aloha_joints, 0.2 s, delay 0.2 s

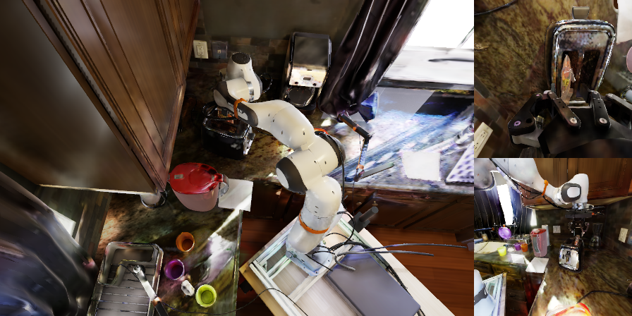R joints 4 8 -15 -103 11 119 -44, 633 -82 241, 14 9 -99, -48 88 1, 55. Camera -40 417 1392, 35 -29 -89, -63 -77 0
[0.077, 0.134, -0.265, -1.804, 0.183, 2.077, -0.761, 0.62]

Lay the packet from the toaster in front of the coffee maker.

[0.084, 0.156, -0.260, -1.840, 0.191, 2.155, -0.765, 0.62]
